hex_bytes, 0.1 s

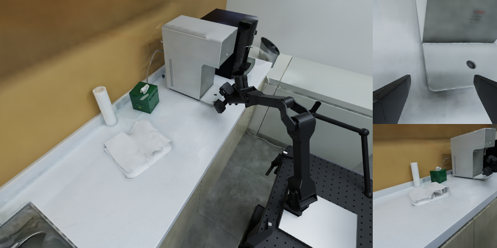R 178 685 812, -53 56 63, 66 -18 73, 69. Camera 760, 0 74 67, 100 0 0

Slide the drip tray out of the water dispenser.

7FE7FD84A800800800323
